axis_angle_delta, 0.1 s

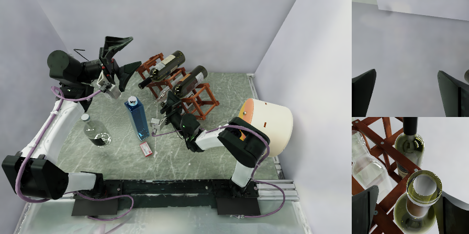R 366 1 203, 79 60 7, -6 -3 100, 73. L 334 112 480, 16 -97 16, -2 -16 -99, 86. Camera -126 -3 854, 52 -4 -85, -1 -100 4

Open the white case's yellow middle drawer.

right position: -3.9 -2.3 -2.5; rotation: -0.23 0.93 -0.27 6.5; gripper: 7.4
left position: 0.0 0.0 0.0; gripper: 8.7
